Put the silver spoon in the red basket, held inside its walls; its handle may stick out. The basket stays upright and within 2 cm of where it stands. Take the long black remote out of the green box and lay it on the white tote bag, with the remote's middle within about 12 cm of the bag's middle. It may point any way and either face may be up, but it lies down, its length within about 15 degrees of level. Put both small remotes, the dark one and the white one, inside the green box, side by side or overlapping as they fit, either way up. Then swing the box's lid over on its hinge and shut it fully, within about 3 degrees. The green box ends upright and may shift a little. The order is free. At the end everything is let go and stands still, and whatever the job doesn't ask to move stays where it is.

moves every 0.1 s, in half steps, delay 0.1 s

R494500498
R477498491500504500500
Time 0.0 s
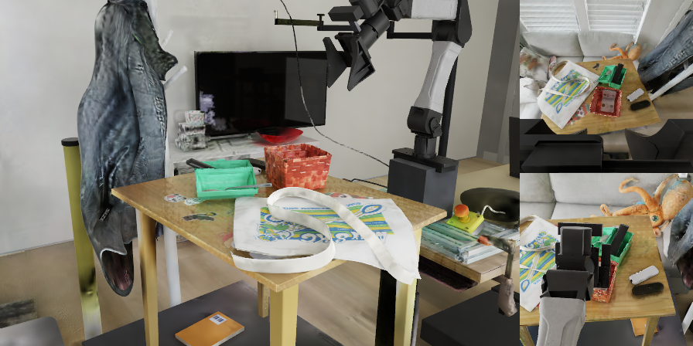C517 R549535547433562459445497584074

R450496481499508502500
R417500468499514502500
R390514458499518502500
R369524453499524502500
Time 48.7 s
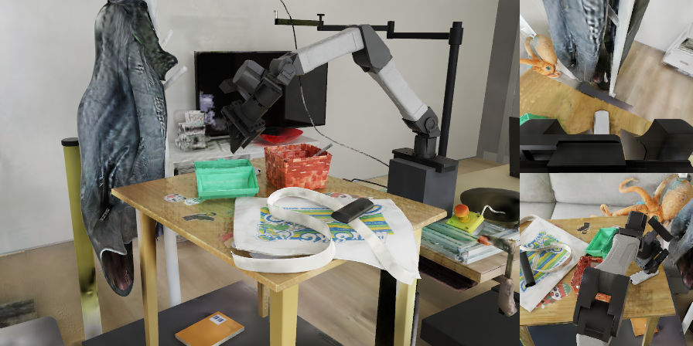C517 R484582569437570533543496590055

R458524497495492507500
R465522494495494504500
R475524494496494502500
R480524493496494502500
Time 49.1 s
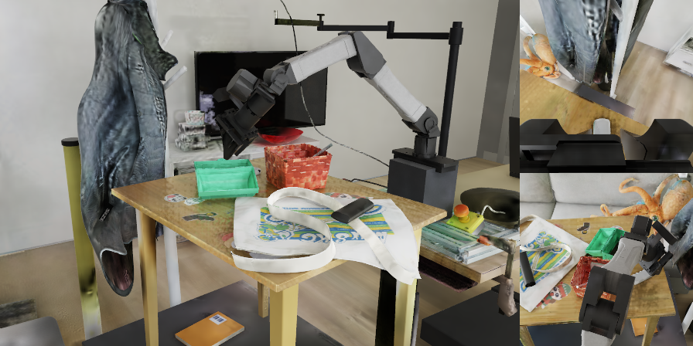C517 R479586570435570532542497591055

R486518492498494503500
R490520493
R496528495
R502534497
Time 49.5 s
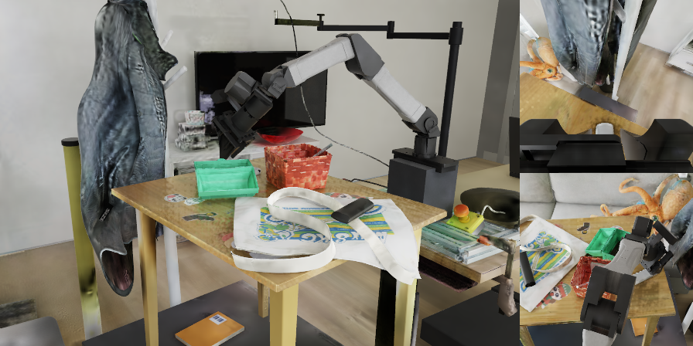C517 R477587569433568531541499591055

R502534497
R502532497
R502534497
R504534498499496494500
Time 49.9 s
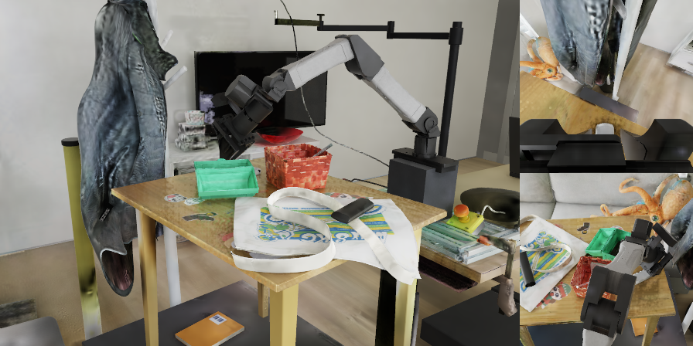C517 R477589569433568530541500591055

R504530498499496494500
R502526497499496494500
R502522497
R502520497
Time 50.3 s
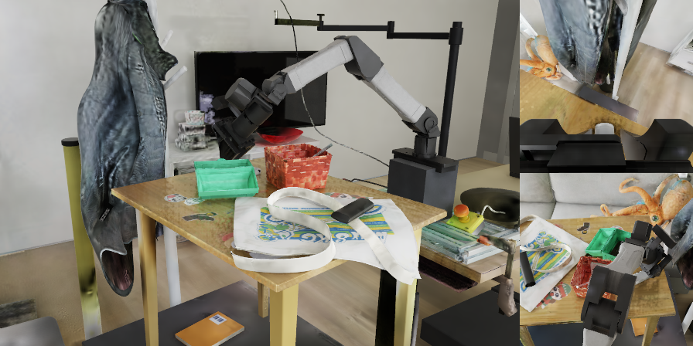C517 R477591569433568531541499591055

R502518497
R502516497
R502514497
R503510500
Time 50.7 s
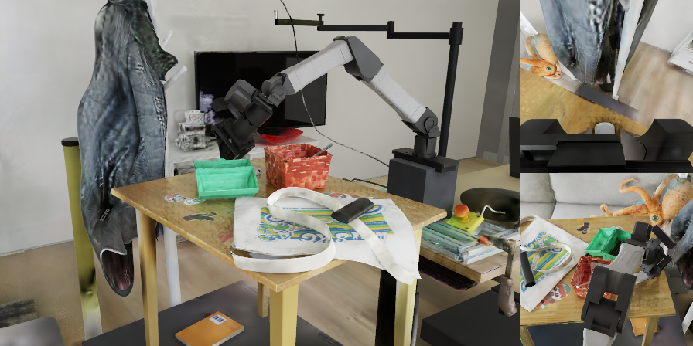C517 R478593569434569529540499592055

R503504500
R502502501
hold
R500502500499500502460
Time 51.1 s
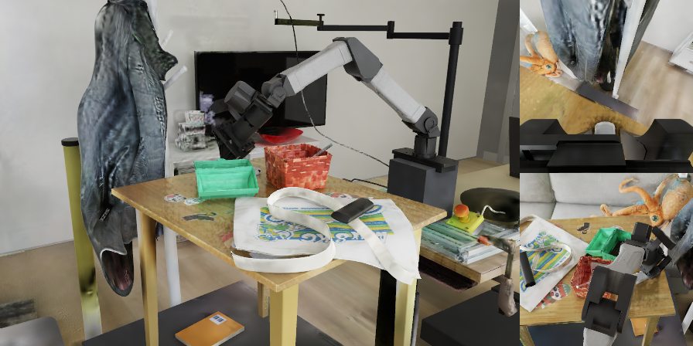C517 R478593569434569529539499592055

R500502500499500502460
R503502500498500499460
R506502502500502497465
R506502502500502497466
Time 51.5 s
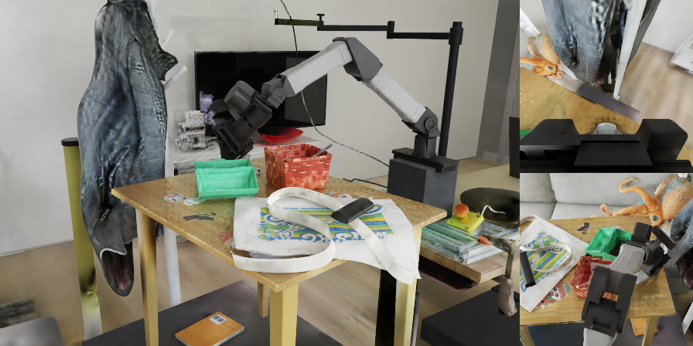C517 R477593569433568529539500592035

R506502502500502497465
R508484503
R508466503
R507428500
R507390500
R495356477501492506490
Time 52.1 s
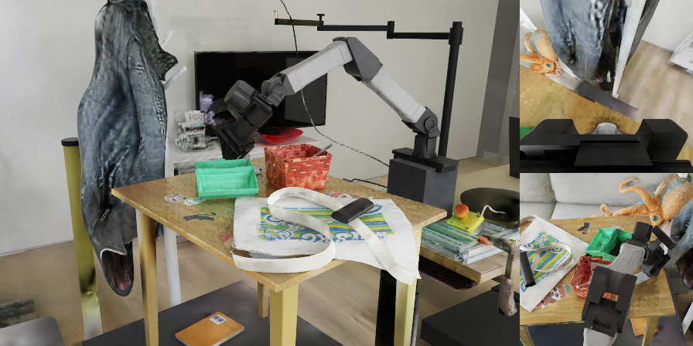C517 R479591569437572529539496592035

R480332452498484516490
R483364456498484516490
R486388441500476517490
R489410423503470517490
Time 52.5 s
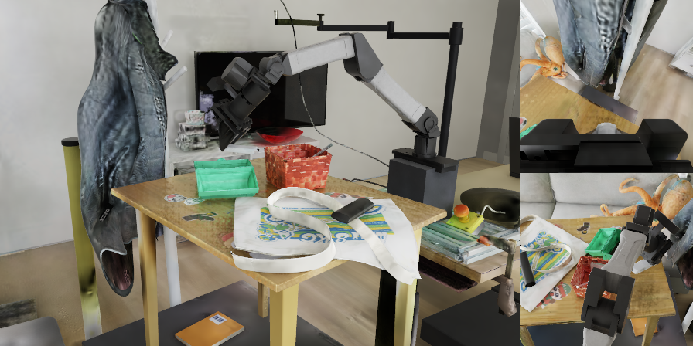C517 R476577565433570525534499594035

R483412414503466520490
R472406401501464526490
R466410397499462529490
R463424407499464529490
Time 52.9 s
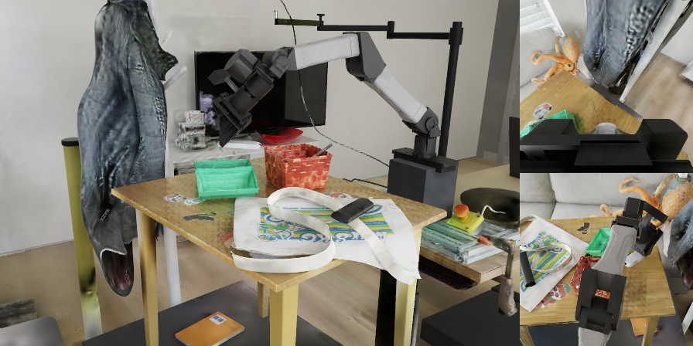C517 R475571553427567514518499598035

R460440405500464527490
R459452402500462527490
R461458406500464524490
R466470402500464524490
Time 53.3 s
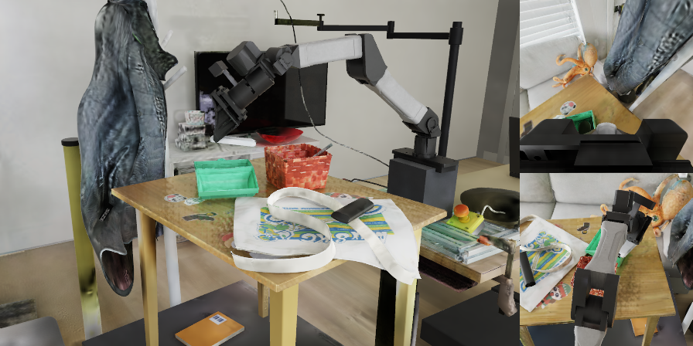C517 R472567540421561501501500600035

R464472398499462526490
R468486418500470524490
R472498436499476522490
R477510459500486517490
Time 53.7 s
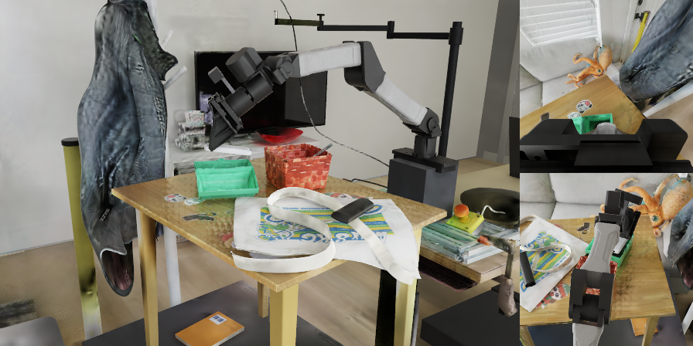C517 R469570529419557489486499599035

R480520476500492514490
R483514483499496512490
R484512484499496512490
R484506484498498513490
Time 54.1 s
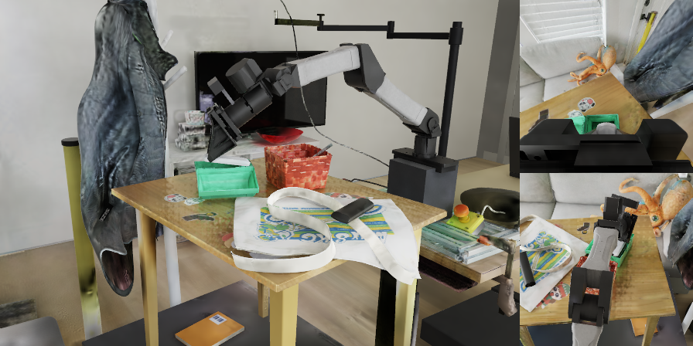C517 R469576528419557487483499599035

R484506484498498513490
R484500484498498513490
R484488484498498513490
R484490484498498513490
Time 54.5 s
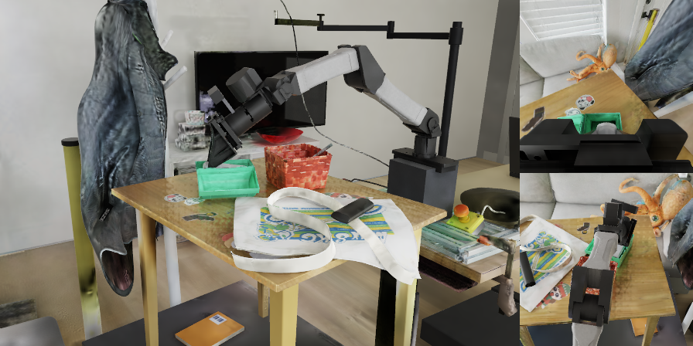C517 R469581528419557487483499598035

R486494485497498510490
R486498485497498510490
R488500486499498509490
R488500486499498509490
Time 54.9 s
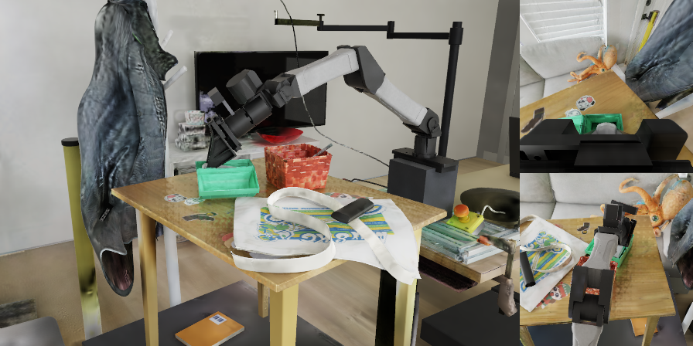C517 R468582527418555486482499598035

R489498487500500507490
R491496489500500507490
R493496490500500507490
R491496491500500507490
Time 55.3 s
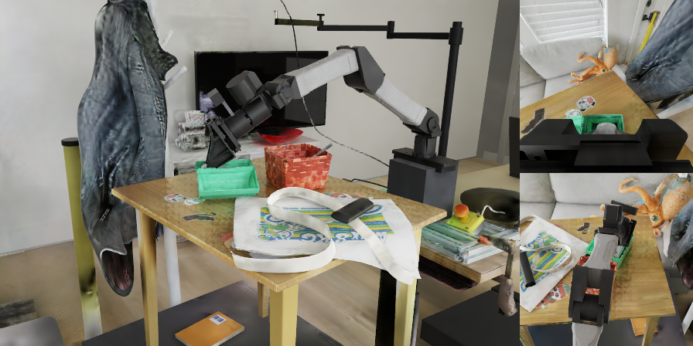C517 R468582527418555485482500598035

R493496490500500507490
R493496493
R495496494
R498494496
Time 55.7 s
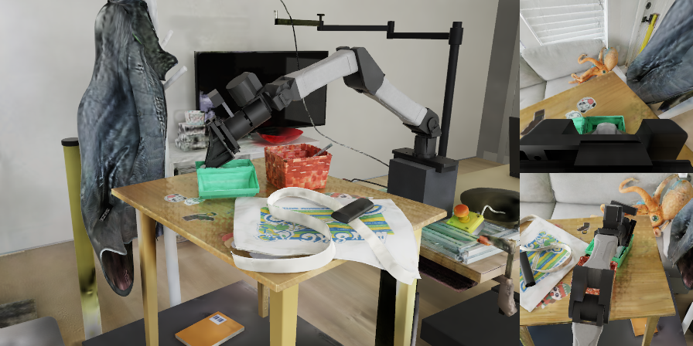C517 R467582526417553485482500598035

R500494497
R498492499
R500492500
R499492502
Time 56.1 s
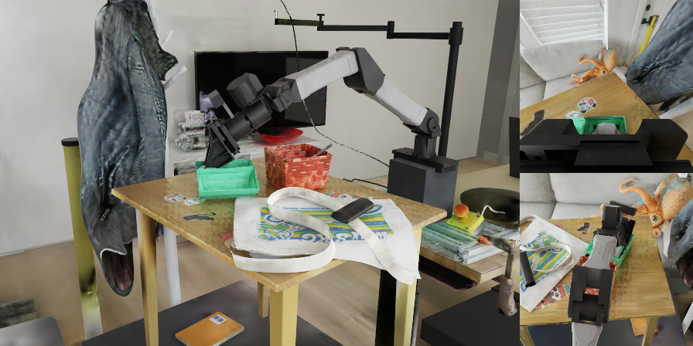C517 R467582526416553485482499598035

R499492502
R500494500
R500494500
R500494500
R500494500500500500514
R500494500500500500511
R500494500500500500510
R500494500
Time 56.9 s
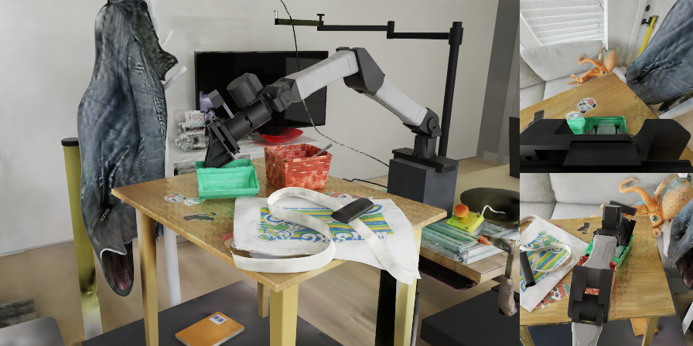C517 R467582526416552485482499598044

R500494500
R500494500
R500476500
R500458500
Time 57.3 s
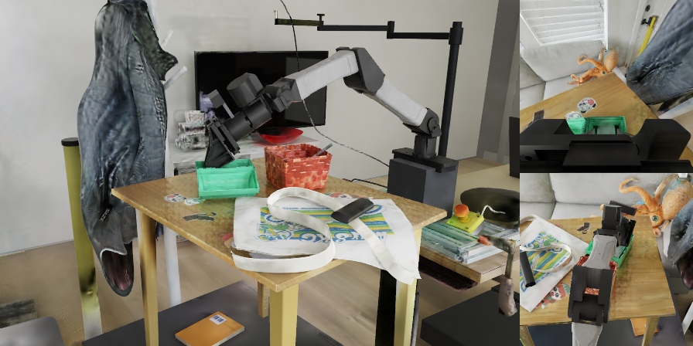C517 R467582526416553485482499598044

R500428500
R501406498
R513422489506498502500
R525452479514496500500
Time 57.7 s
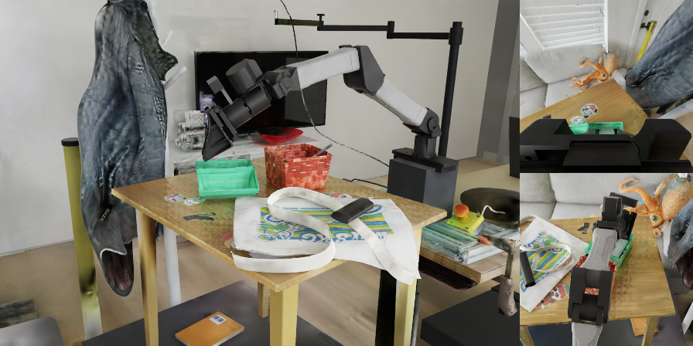C517 R465569525414549485482500598044

R548502460527494497500
R559520441534492497500
R553518442533492502500
R552526444535492503500
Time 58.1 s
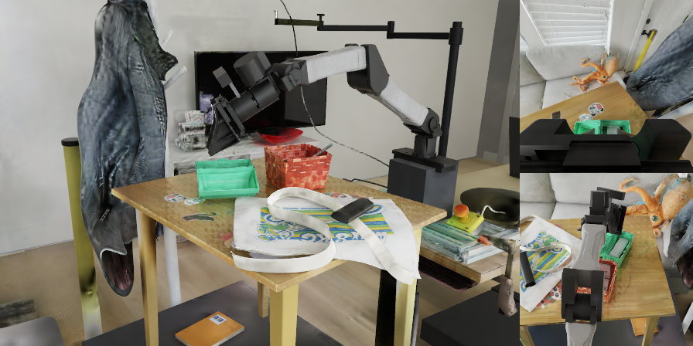C517 R473568515415550487477487597044

R546534456537494504500
R540540467537498504500
R524540487529500501500
R519546491526500501487
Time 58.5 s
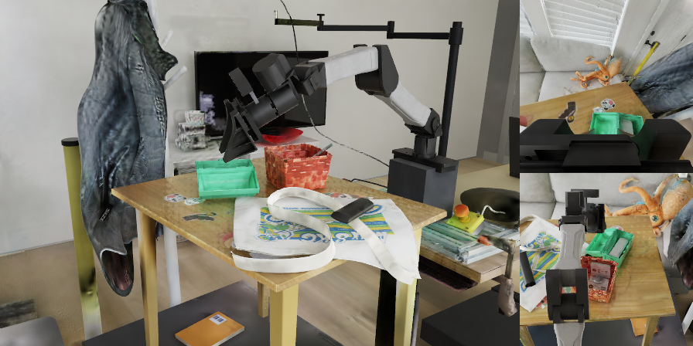C517 R480568505413549489473473592044

R517550490523500499487
R518548486523500499494
R513546489520500500507
R514538483517500500500
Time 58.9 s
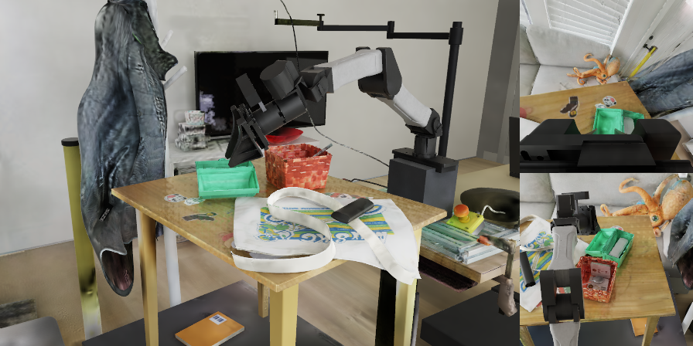C517 R483572503413549493473464589031

R513528485514500500500
R506518492510500500500
R505518496510500500500
R504522498511500498500
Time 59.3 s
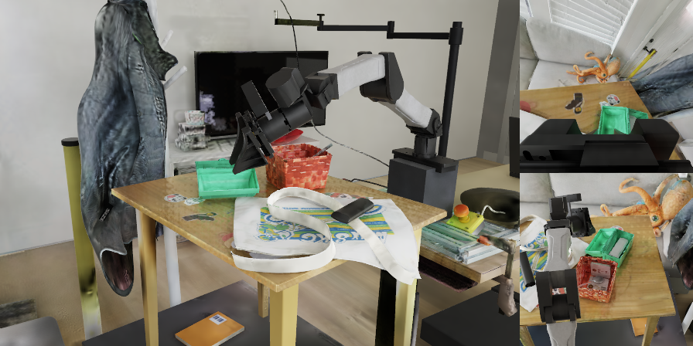C517 R485573500412548494472460587031

R508528496511500498500
R509530491511500498500
R510530493510500497500
R507528497508500496500
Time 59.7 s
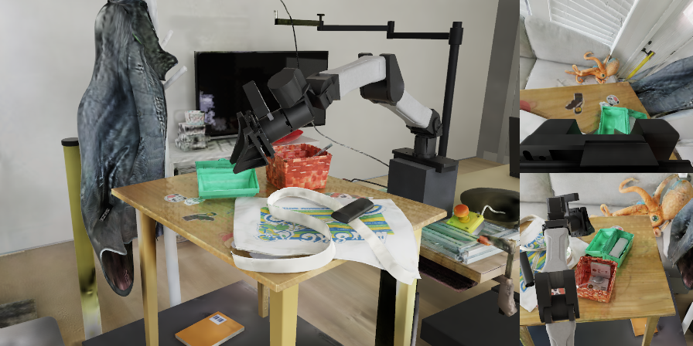C517 R485573499412547496473457586031

R503526502505500496500
R501524506505500496500
R499522504
R501522506
R499522504
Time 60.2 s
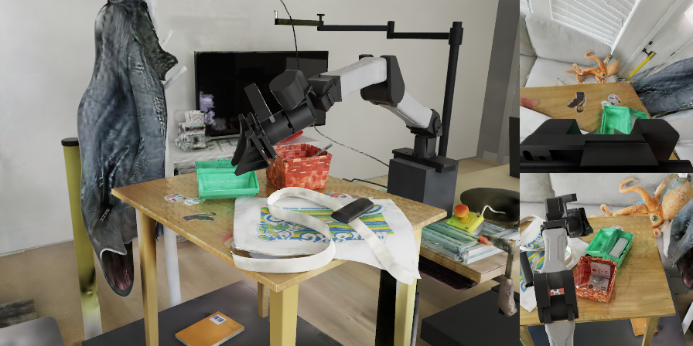C517 R486574499412547496472456585031

R499520504
R499516504
R500506503
hold
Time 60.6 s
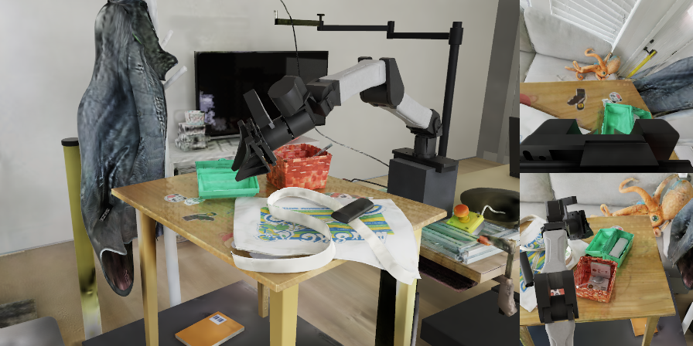C517 R486577499413549497471455585031

R500494500
R500494500
R500494500
R500494500
R500494500
R500496500
R500494500
R500496500
R495508504499504502500
R488520506498506503500
R483534510496508502500
R481546509496510502500
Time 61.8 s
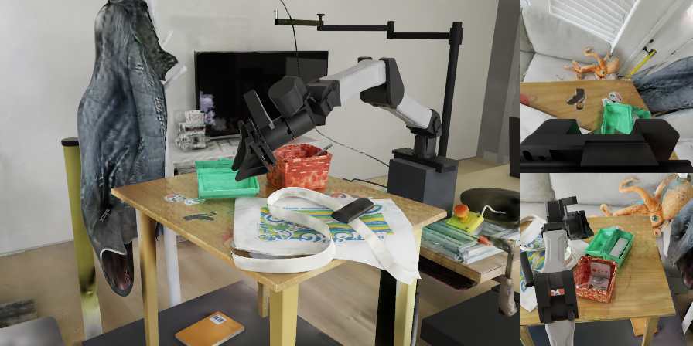C517 R486577499412548497473455585031

R483550510497508500500
R485552511497508500500
R486538510494506501500
R487526505493506503500
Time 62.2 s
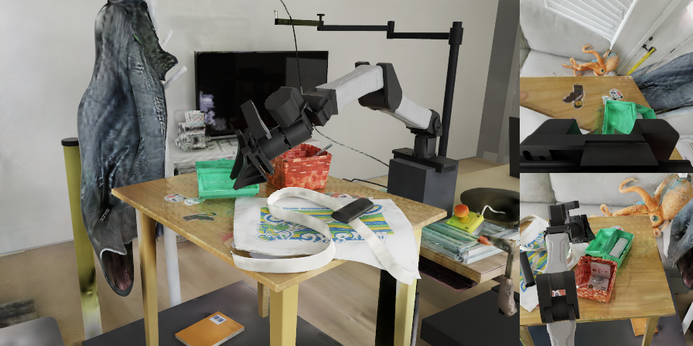C517 R485583501413549500474454585031

R488528506494504501500
R490530507494504501500
R490538507
R493534507
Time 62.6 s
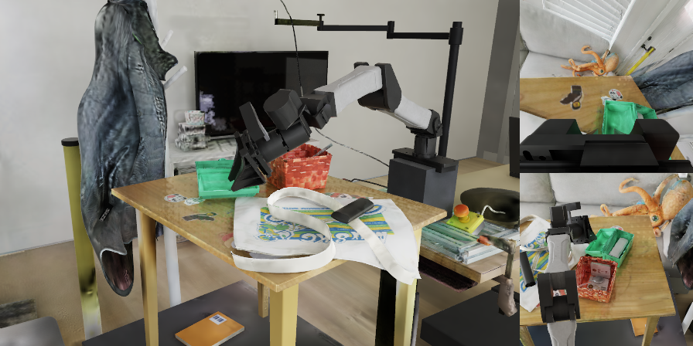C517 R484585502413549500475454585031

R491528506494502498500
R490528503494502498500
R492530504
R494530501
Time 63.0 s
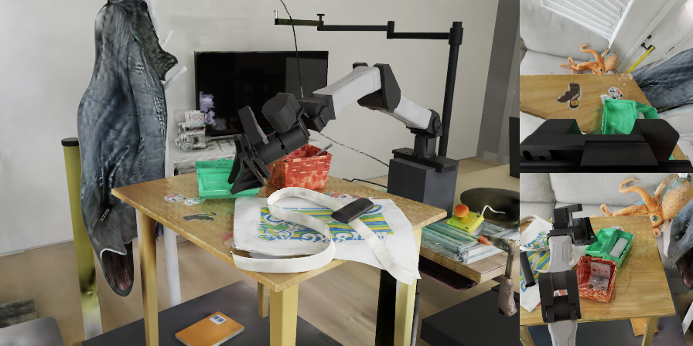C517 R483586502413548501475454586031

R496530499
R497530498
R497530498
R497530498
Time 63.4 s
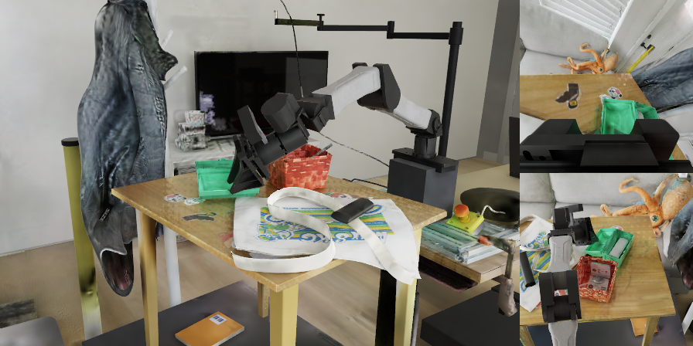C517 R483586503412548501476455586031

R497526498
R498518499
R498506499
R500494497
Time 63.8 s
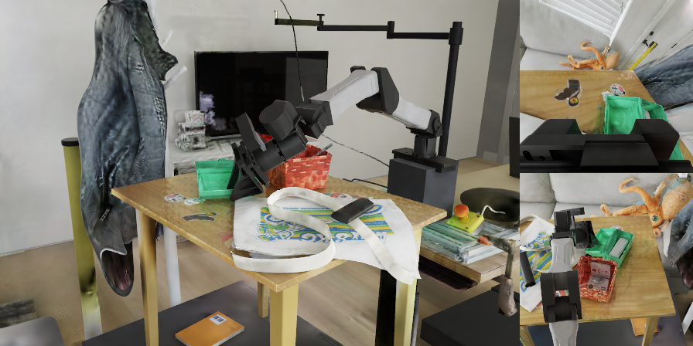C517 R483590503413550501475456586031

R500492497
R500492497
R500492500
R500492500
R500494500
R500494500
R500494500
R500494500
R500494500500500500476
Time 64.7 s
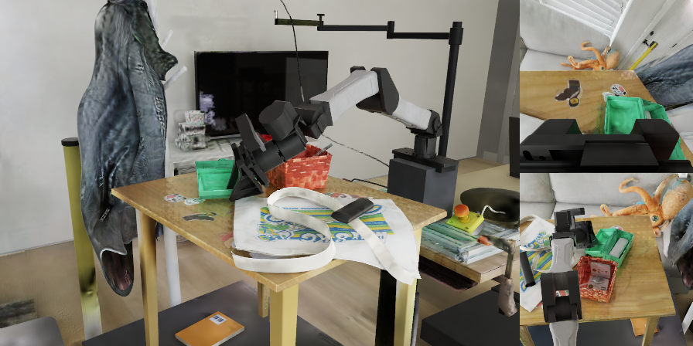C517 R483590503413550500475457587031

R500494500500500500476
R500494500500500500488
R501496498
R502498497
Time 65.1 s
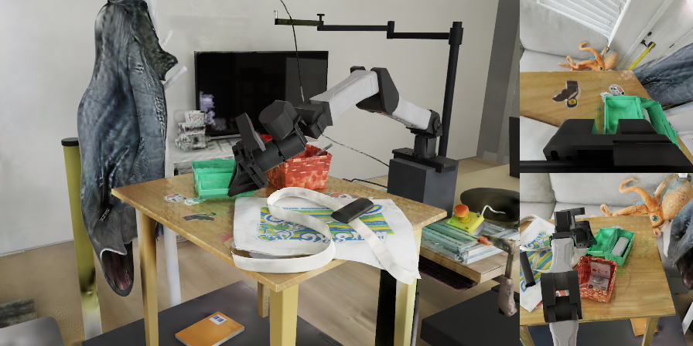C517 R482590503413549502477456587006

R502498497
R503486495494498498500
R502476494490498497500
R503464492476498493500
R504454491464498492500
R504448491454498489500
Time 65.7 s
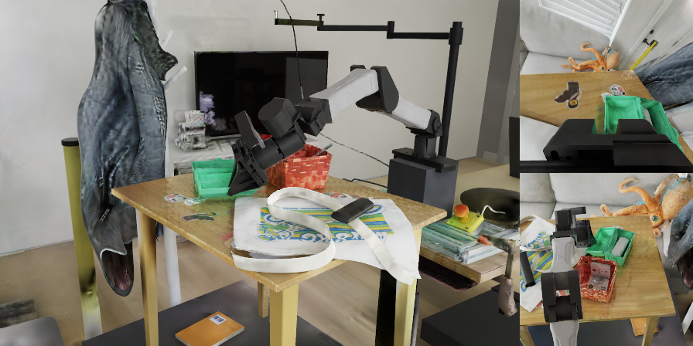C517 R483588502414552497474463589006

R504446491448498490500
R500444490444500489500
R497440490443502491500
R493440490441504493500
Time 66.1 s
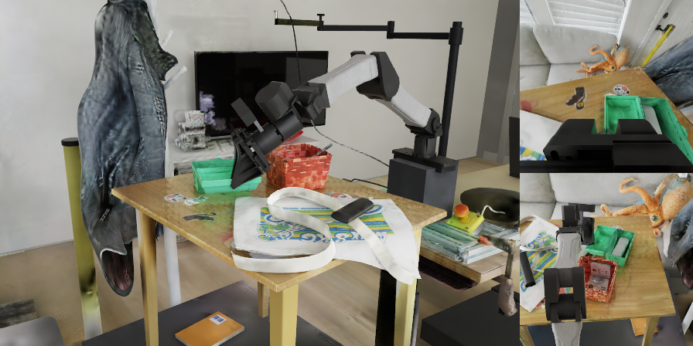C517 R484584502419556484471485594006

R493438493441504493500
R491438496441504493500
R491438499441504493500
R490438500441504493500
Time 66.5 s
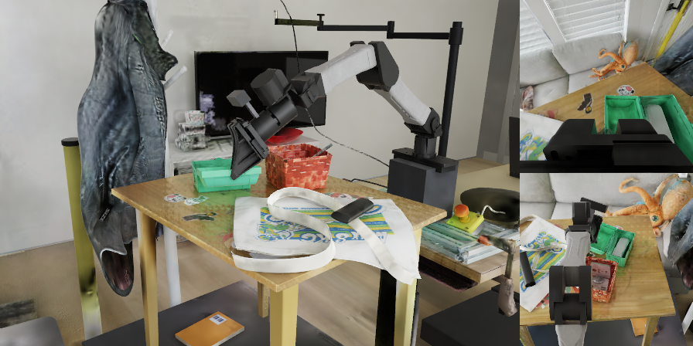C517 R484578501424556467472517594006

R490438503441504493500
R489438505441504493500
R490438507441504493500
R489440509441504493500
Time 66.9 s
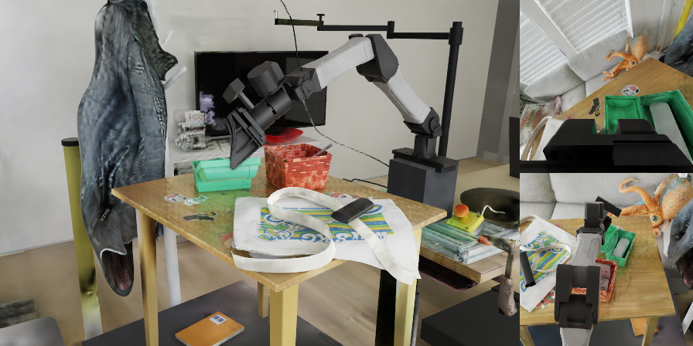C517 R484573503427550453475543586006

R489440512443504491500
R488440513443504491500
R488442516443504491500
R489444519443504491500
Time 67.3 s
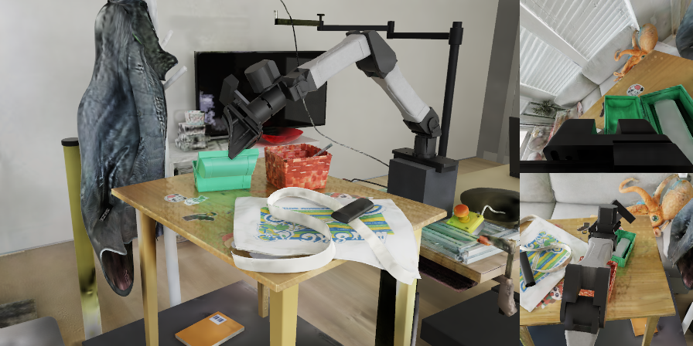C517 R483568505430541442480567572006

R489444522443504491500
R488446523443504491500
R489448526443504491500
R490450527443504491500
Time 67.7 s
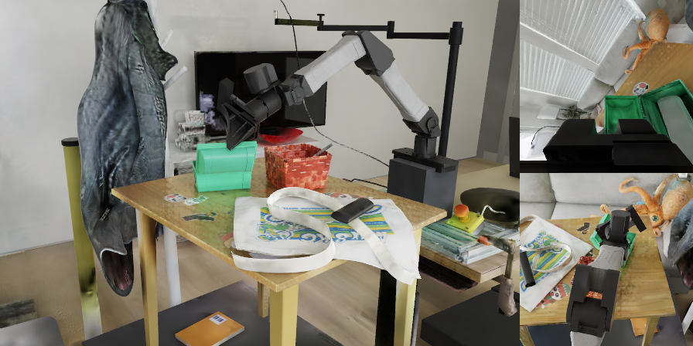C517 R482564509432529433486585551006

R489452529443504491500
R488454531443504491500
R486456530440502491500
R487462528440502491500
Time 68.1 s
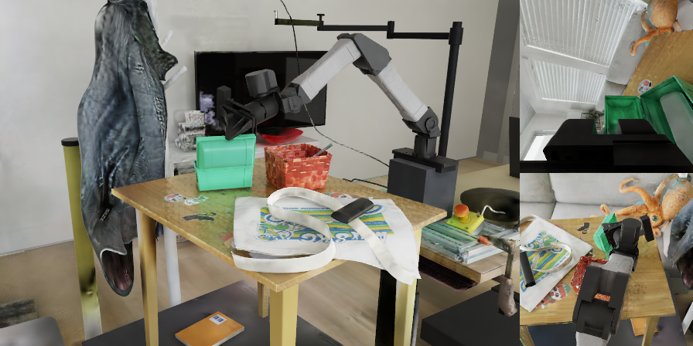C517 R481560513432518429493595531006

R490474525440500491500
R494484523444498492500
R495486521447498494500
R495484521453500496500
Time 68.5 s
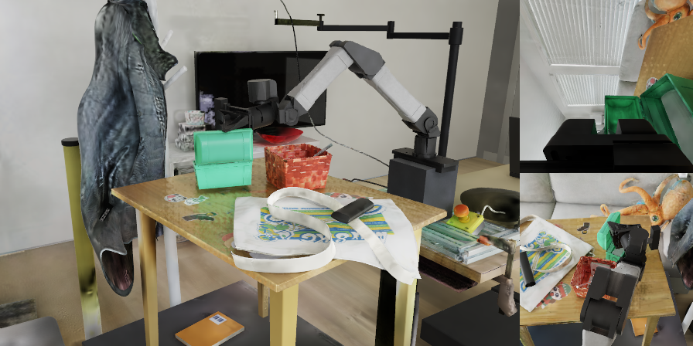C517 R479558518433502426500600503006

R495482521460502498500
R497480522462502498500
R497482522464502499500
R496486519470502501500
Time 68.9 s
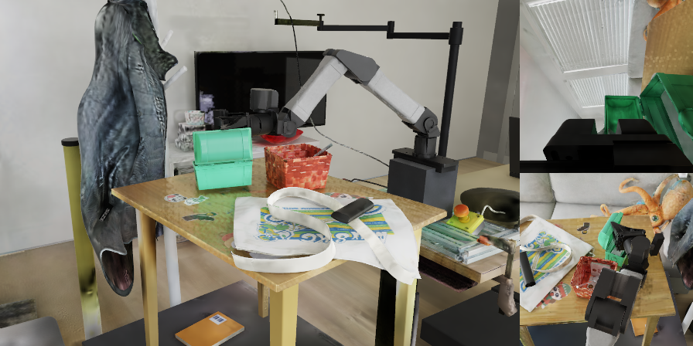C517 R478557521432492427505599486006

R497492518474502501500
R499494512482502502500
R497492510486502502500
R497492508490504503500
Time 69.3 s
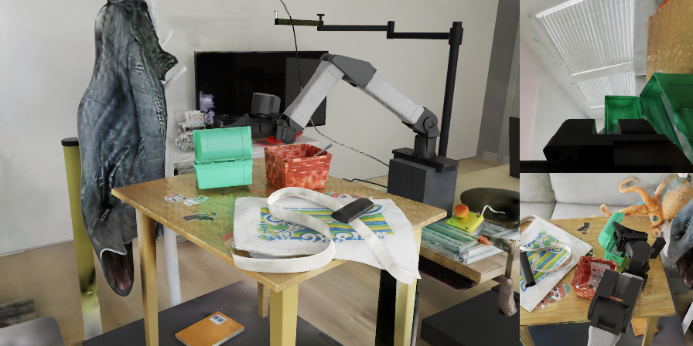C517 R478557522432488427507597478006

R498496506492504504500
R495498507494504505500
R495498507494504505500
R497500505497504505500
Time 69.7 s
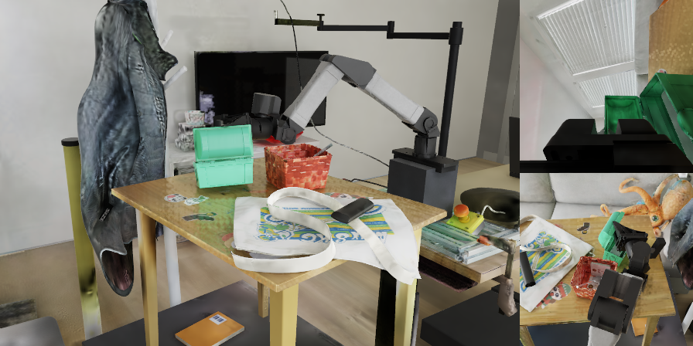C517 R478556522433486427506597476006

R497500505
R495498504
R495498504
R496498502
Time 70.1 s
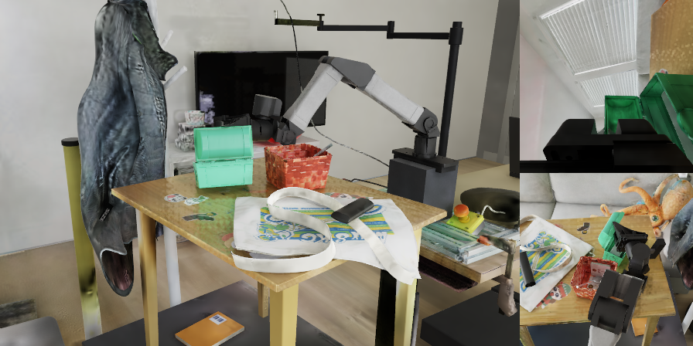C517 R479556522433484428505597475006

R496500502
hold
hold
hold
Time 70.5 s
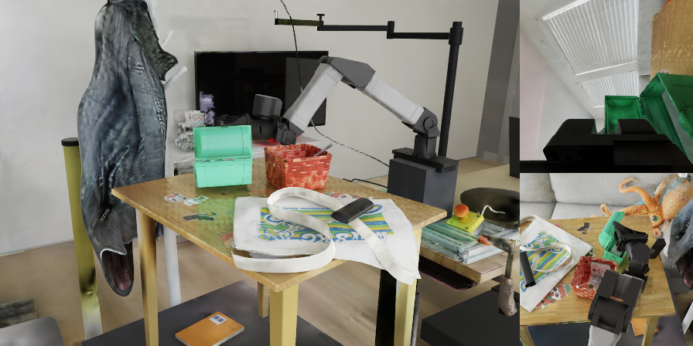C517 R478556522432484428504597474006

R496502509
R494504515
R493506524
R493508527
R496510519
R499510509
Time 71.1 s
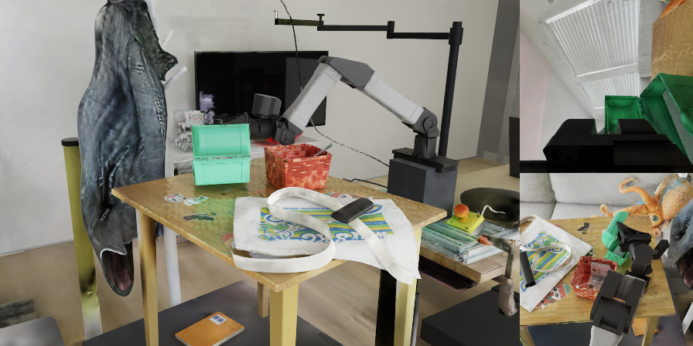C517 R477555527431483430503596474006

R503510500501496498540
R506510495501494498540
R506508495501494498540
R506506495501494498535
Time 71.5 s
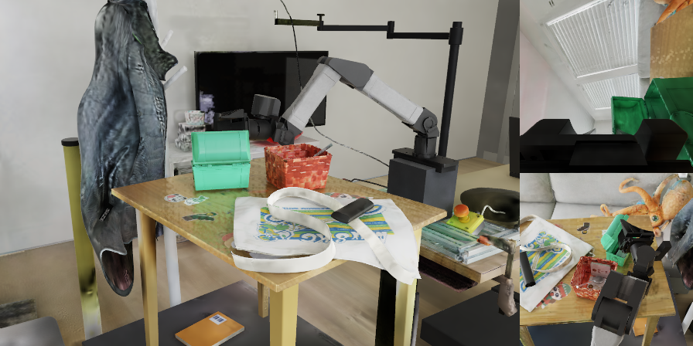C517 R476556527430483430503596474054

R503504495501496498520
R502502497501496498507
R501504498
R501504498
